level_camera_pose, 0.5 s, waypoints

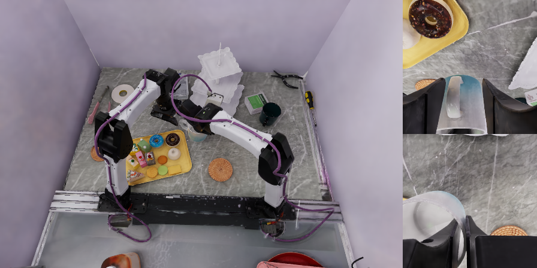R 38 829 465, 21 78 59, 94 -1 -33, 9. L -97 835 509, 4 100 4, 32 -5 95, 46. Camera 972, 1 89 46, 100 -1 0
R510707366521578559594499467009 L476709377504600504532495595046

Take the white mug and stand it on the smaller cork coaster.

R510707366521578559594499467000 L475708376500600501533499594046
